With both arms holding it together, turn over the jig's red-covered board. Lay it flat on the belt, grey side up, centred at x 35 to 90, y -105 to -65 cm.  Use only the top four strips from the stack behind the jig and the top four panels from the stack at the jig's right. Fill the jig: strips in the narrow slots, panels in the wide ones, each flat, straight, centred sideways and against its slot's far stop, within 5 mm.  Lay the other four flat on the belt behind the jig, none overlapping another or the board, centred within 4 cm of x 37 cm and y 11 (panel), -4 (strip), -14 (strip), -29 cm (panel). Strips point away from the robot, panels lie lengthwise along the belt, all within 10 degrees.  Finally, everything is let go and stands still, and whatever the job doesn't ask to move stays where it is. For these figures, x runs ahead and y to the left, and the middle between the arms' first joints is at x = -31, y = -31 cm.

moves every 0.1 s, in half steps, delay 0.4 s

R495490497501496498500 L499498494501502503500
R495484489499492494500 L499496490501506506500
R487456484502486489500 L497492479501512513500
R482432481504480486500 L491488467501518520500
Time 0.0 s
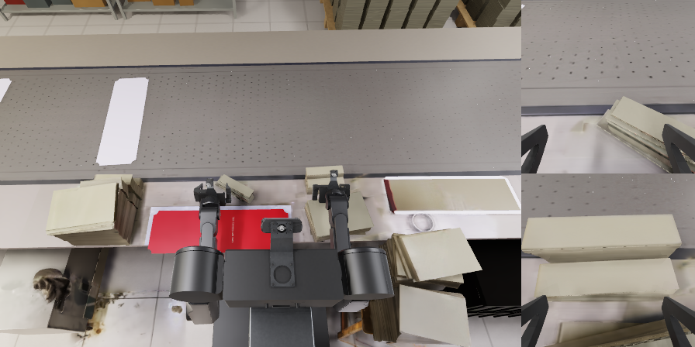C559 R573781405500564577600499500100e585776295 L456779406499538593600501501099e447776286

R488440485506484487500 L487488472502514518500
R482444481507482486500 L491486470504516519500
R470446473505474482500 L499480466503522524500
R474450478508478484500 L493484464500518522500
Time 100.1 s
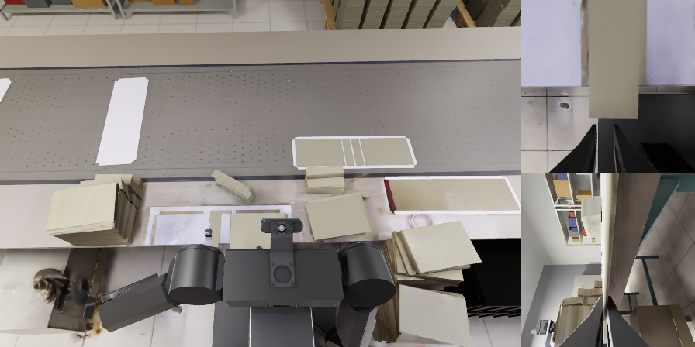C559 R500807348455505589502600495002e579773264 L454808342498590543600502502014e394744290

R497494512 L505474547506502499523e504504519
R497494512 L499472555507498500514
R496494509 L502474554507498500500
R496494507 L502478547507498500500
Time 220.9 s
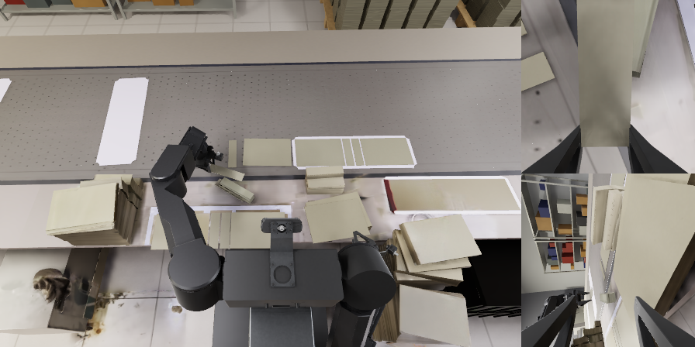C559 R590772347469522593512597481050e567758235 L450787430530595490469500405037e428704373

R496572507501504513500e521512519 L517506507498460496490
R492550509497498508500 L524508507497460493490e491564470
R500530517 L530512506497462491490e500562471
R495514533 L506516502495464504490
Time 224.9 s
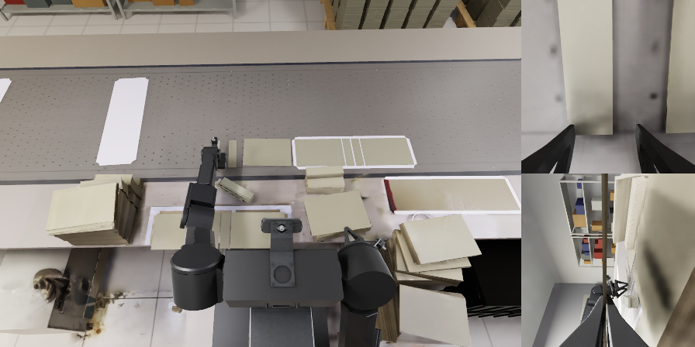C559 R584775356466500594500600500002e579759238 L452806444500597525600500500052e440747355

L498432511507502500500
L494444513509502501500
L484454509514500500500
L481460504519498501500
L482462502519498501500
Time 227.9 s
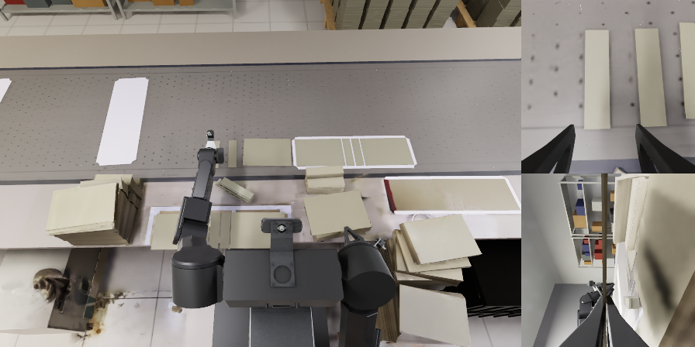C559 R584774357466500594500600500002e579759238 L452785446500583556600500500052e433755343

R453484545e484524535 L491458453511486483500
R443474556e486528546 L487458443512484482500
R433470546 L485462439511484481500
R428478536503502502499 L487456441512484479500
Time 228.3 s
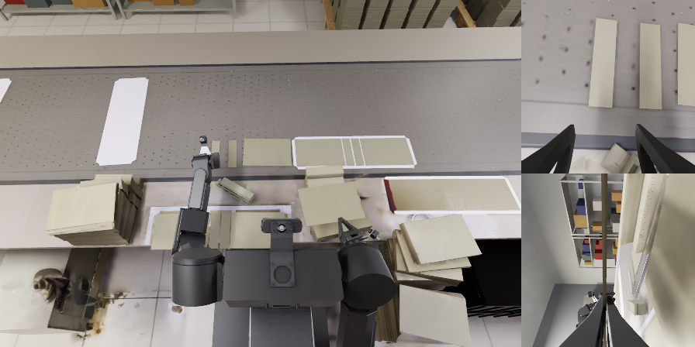C559 R578771365466500594501600500002e579763244 L449781437503581559599489509052e432761333

R427486530 L491452446512486482500
R424488524e474512521 L495458446511486481500
R423490518e486508517 L499460448511486481500
R414496510500498500499 L501462445512486479500e507516454
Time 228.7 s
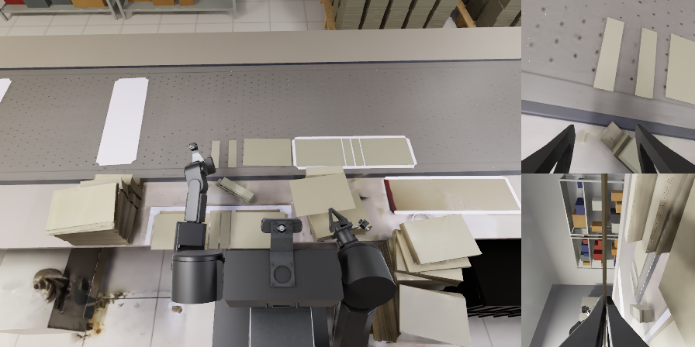C559 R568768374467501594501600500002e577767251 L445775426506577564595476520052e432765323

R445498506 L511476466508492484500e500508471
R444494508e488506511 L515480467506492487500
R436496510502504501499e496508517 L515476464506490484500
R414498510 L522472452509488480500
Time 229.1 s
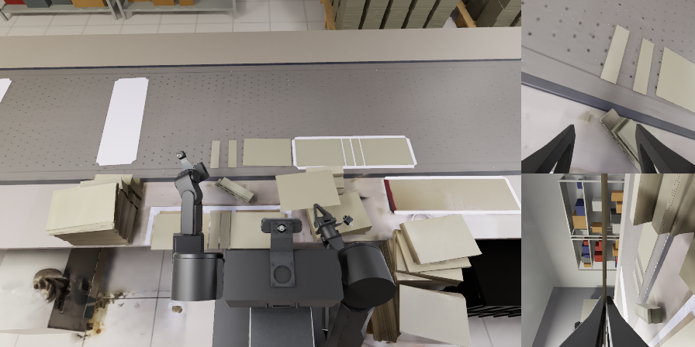C559 R556767377468500595500600500002e572769254 L441768416507572569590465528052e432769315

R444502508 L527486467507492483500
R444504511e493510522 L539490471505494482500e522510478
R432510512499504502499e493512529 L544488470505492479500e525510481
R408512511 L558486460506494480500
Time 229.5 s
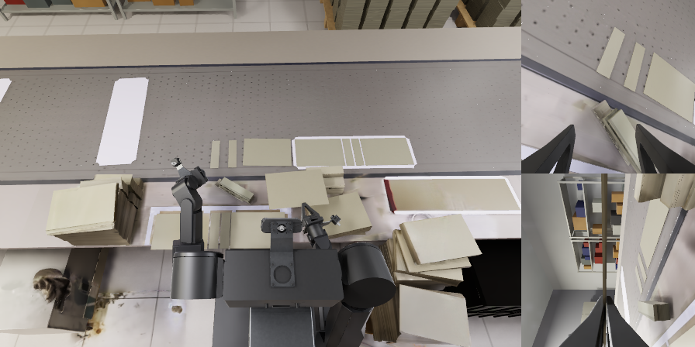C559 R545767378470500596500600500002e570770256 L441763409509568572583455532052e433770309

R441518509 L549492473504496483500
R440516510e490510529 L553494475505494482500
R429512513e492514538 L551492471505490482500e542512480
R406510511498496499499 L569492462505492475500e558514471
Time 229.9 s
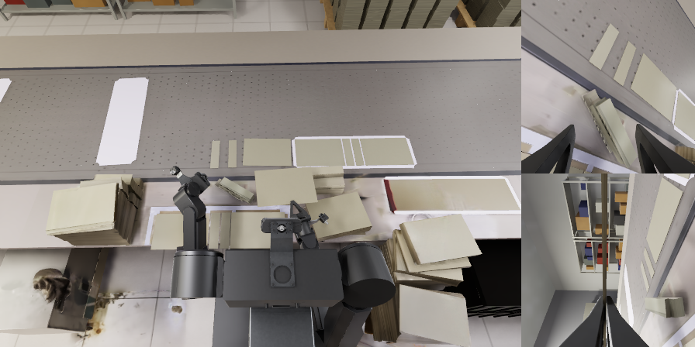C559 R532765379471498596500600502002e568772260 L446761401512564576573443537052e438773303

R441516509 L554494474504498483500
R444514508e492510533 L554490474505494479500
R438510509e499512545 L563490463505490475500
R431506509 L570490460505492475500
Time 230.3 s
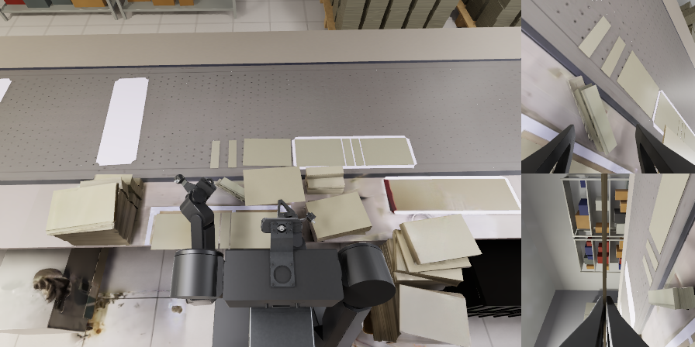C559 R520765381472498596499600502002e566774265 L453759395515560578563433540052e446776299

R455516506 L569490458505492475500e564504461
R468518505496502499499e504506529 L566484460506488473500e560500461
R471508507e512508537 L568486459505494475500
R472502505 L570486460506494473500
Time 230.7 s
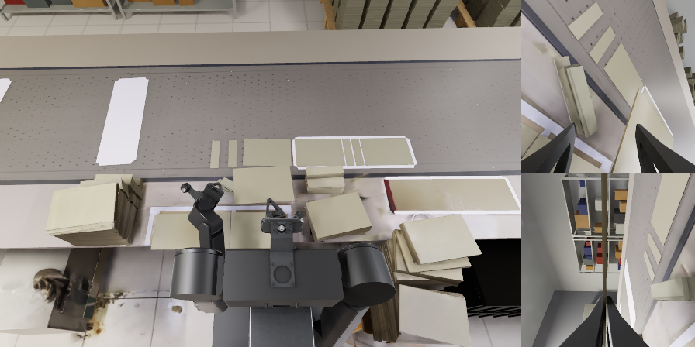C559 R512765382473498596499600502002e564775270 L461758390517556581552425541052e455777294

R493512503e512502515 L546488478504496483500e528498476
R494516501e507502507 L528496487499500490500e486500496
R493514503 L527488489504500493500
R495510504e507502512 L520488492504498493500e501498491
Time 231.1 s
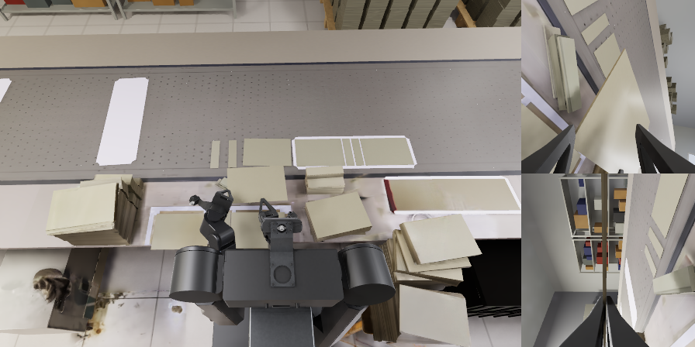C559 R505765383473498596498600501002e565776275 L472757381519550585535416542052e467778285

R495512504 L542490480503498485500e523496477
R496508502e511502512 L527494489503500492500e505498489
R499506502 L524496485501500491500
Re512502511 L516496494e497500498
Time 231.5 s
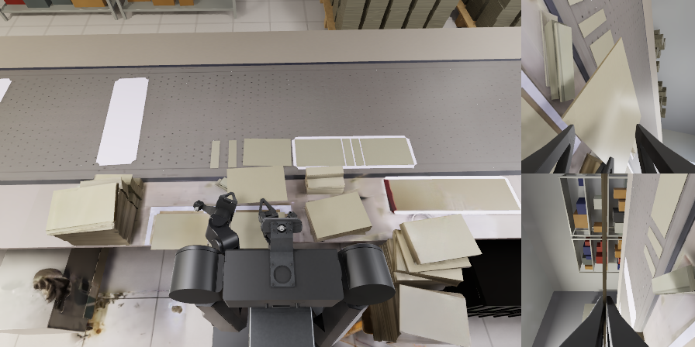C559 R505766382473499596499600501002e566777276 L477756378520547586527413542052e469777281

L525494488501498491500e507498490
Re512502511 L523492491502502494500e499500494
L521496487500500493500
Re512500511 L516496494e496500495
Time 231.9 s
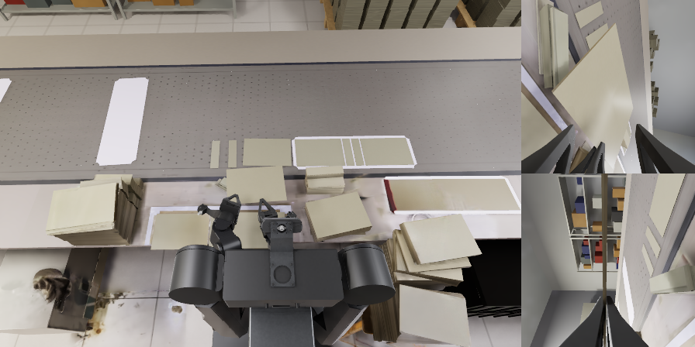C559 R504767383473500596499600500002e567777278 L480755376520545587522412541052e470777278

L521496490501500491500
L521494490502500494500
Re511500509 L516496491e498498492
Re515500513 L522496493501500491500e500498493
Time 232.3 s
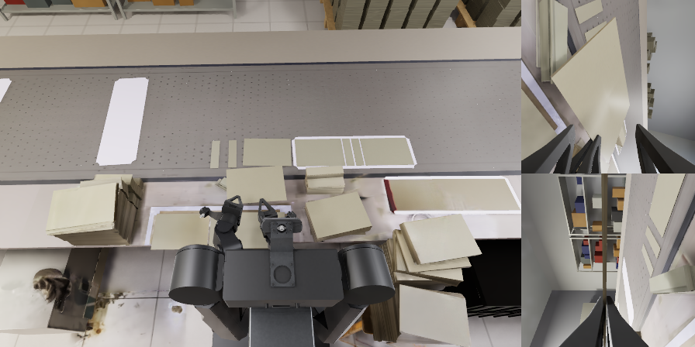C559 R504767383473500596500600500002e569777279 L482755374520544587518411541052e471777276

L522492493503502492500
L510498492
L513498492501498496500
Re512500511 L514494497e493500500
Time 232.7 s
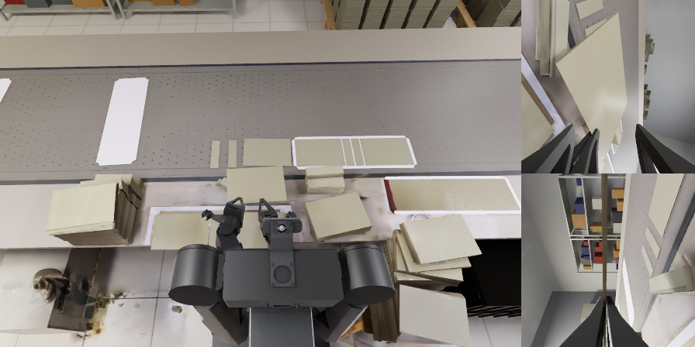C559 R504767383473500596500600500002e570777280 L485755373521543588514410541052e471776274

Re514500514 L522496493500500493500e498500496
L515492496
L504496498
L504498498
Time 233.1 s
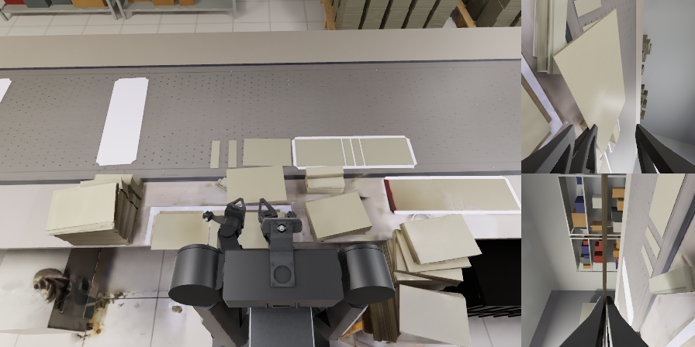C559 R504767383472500596500600500002e571777281 L485754372520542589513409540052e471776272

L504498498
L504498498
L506498499
L503500499
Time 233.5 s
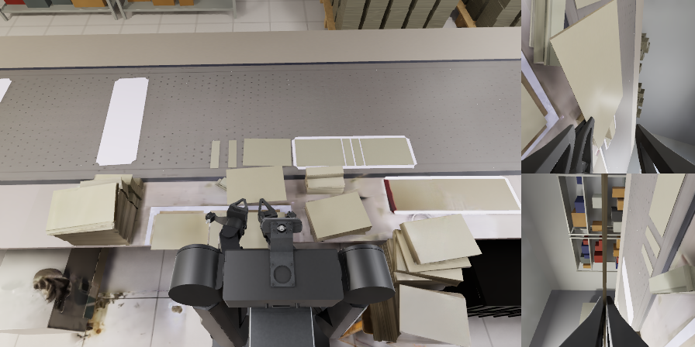C559 R504767383472500596500600500002e573777283 L488754371522541588509409540052e470776272

hold
hold
hold
hold
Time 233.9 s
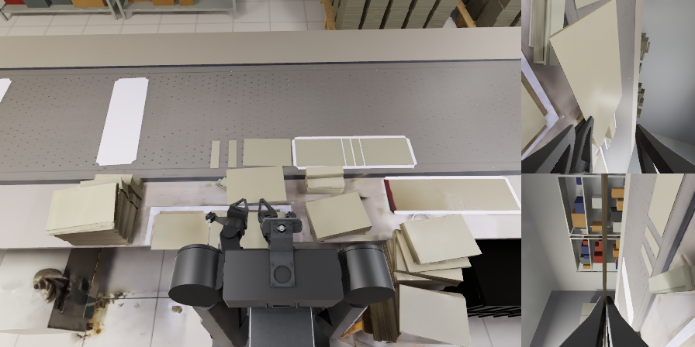C559 R504767383473500596500600500002e573777283 L488754371522541589510409540052e471775271

L502506504507500497500
L504512505515500496500
L503544502518502491496
L502558504524502490500e463468412
L495574504521500490500e440474435
L498576506524506497500
L496576509517504497500
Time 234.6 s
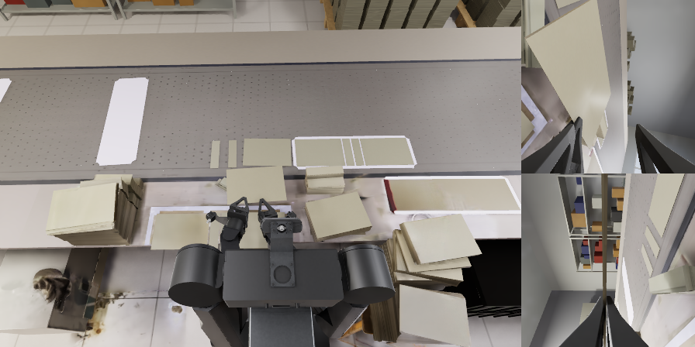C559 R504767383473500596500600500002e573777283 L489751372525528593509404526052e470774265

L500580507508502496500e454498500
L494564508e450502510
L500552507496504502500
L503524521
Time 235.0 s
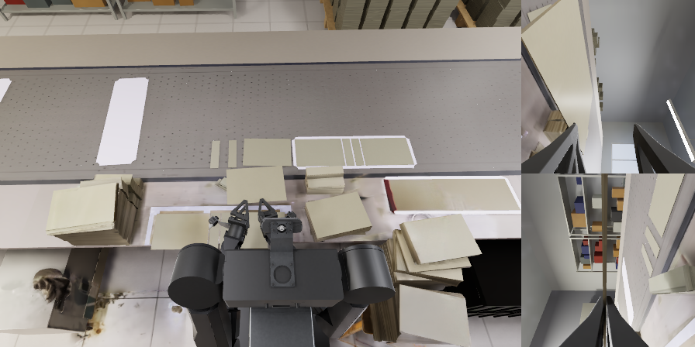C559 R504767383473500596500600500002e573777283 L490757373528502596502400502048e463769252

L502506533
L500498532e479514539
L498498525e473510533
L502506518
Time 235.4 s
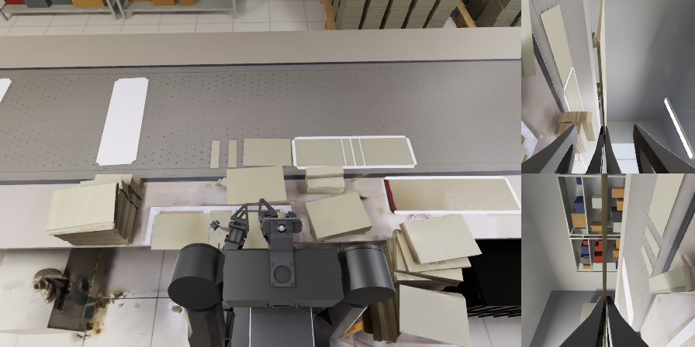C559 R504767383473500596500600500002e573777283 L489767374527500596501400500048e457769253

L498506521
L499502523
L498502521
L498502518
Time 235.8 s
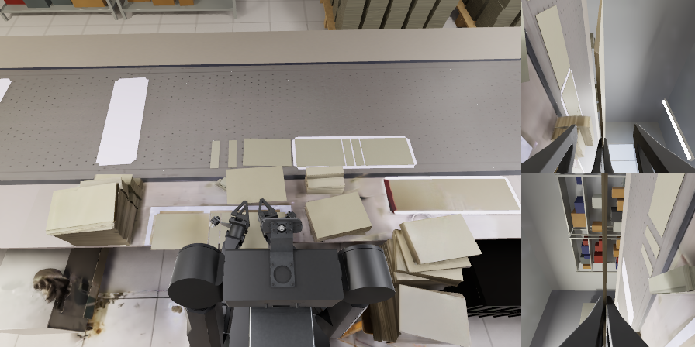C559 R504767383473500596500600500002e573777283 L489766378527499596500400499048e455771257

L498502518e483506522
L497504515498500499470e482504519
L501502510500504500470
L499502504500502500483
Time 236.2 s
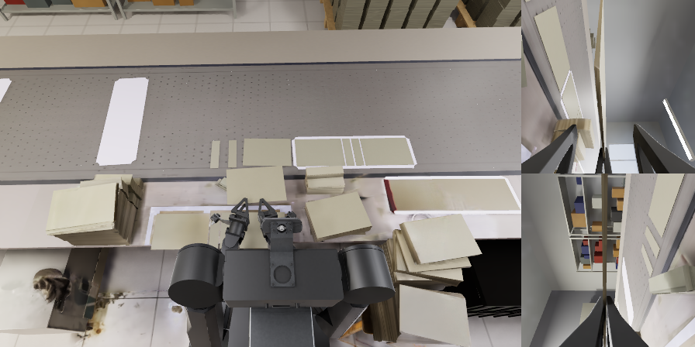C559 R504767383473500596500600500002e573777283 L489766381527499596501400499048e454772260

L499504504
L499504504
L499504504
L499502504
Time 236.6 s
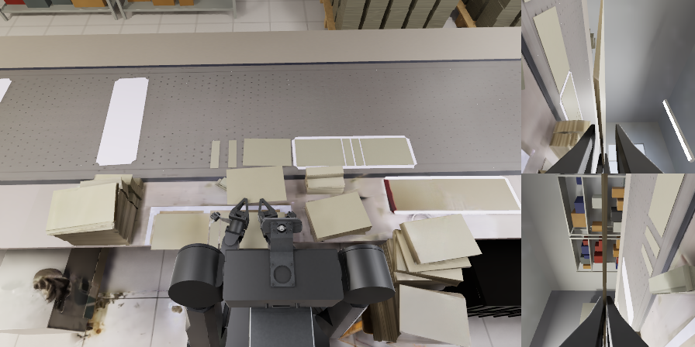C559 R504767383473500596500600500002e573777283 L489766382527500596500400499017e453772262

hold
L499500502498500499482
L499500502498500499482
L499496502500500500494
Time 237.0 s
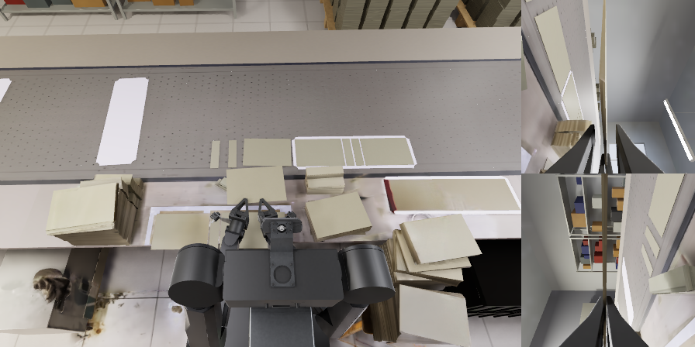C559 R504767383473500596500600500002e573777283 L489767382528500596500400500018e452772262

L497496501
L497496501
L497500501
L500498500
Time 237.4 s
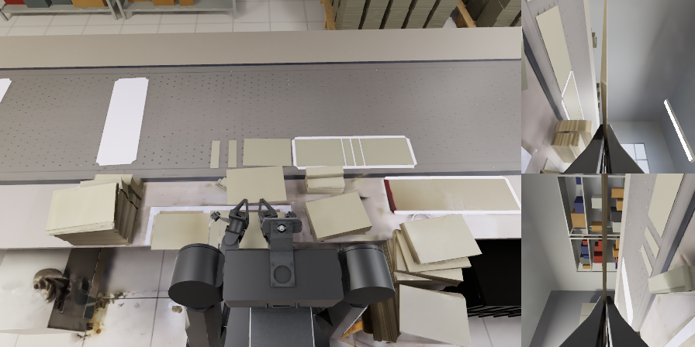C559 R504767383473500596500600500002e573777283 L489767383528501596500400500002e452772263

L498500499
L500500500
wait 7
R498500499500500500520
R498500499500500500520
R498502499500500500516
hold
hold
hold
hold
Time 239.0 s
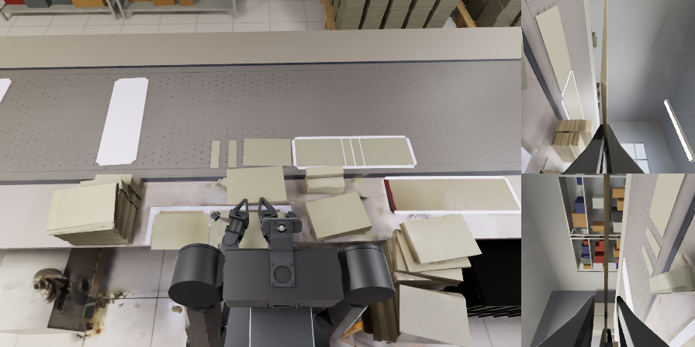C559 R504767383473500596500600500020e573777283 L489767383528501596500400501002e452772263

R500500500500500500514
R500502500500500500514
R500500500500500500508
hold
hold
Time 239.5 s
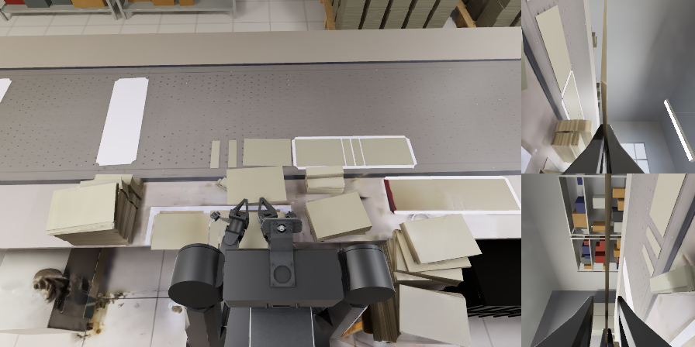C559 R504767383473499596499600500020e573777283 L489767383528501596500400501002e452772263

hold
R501502498
R502502494
R504502483 L493498503
R508500474 L488498507
R509504472e523496484 L467496517
R510498475e521496487 L447494525
R506490487 L430494532498500503499
